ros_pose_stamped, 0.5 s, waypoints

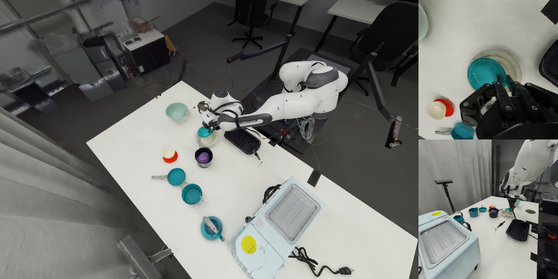R 498 -263 85, 8 -12 -99, -57 81 -15, 17. Camera 970 154 990, -39 -36 -85, -67 74 -1
pose: {position: {x: 0.4982, y: -0.2627, z: 0.0854}, orientation: {x: -0.298, y: 0.952, z: -0.071, w: 0.018}}
gripper: {position: 0.0169}

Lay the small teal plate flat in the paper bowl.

pose: {position: {x: 0.5062, y: -0.2415, z: 0.0969}, orientation: {x: -0.289, y: 0.955, z: -0.056, w: 0.019}}
gripper: {position: 0.0001}
